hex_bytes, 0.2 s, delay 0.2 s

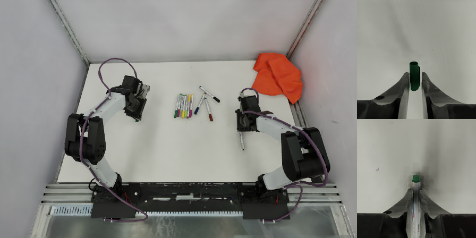R 266 927 468, 0 88 48, 100 0 0, 10. L -223 886 513, 11 94 32, 94 1 -33, 13. Camera 949, -3 87 49, 100 3 0

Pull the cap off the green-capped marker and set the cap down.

800800800800800800FFF7F27EF819800800800FFF
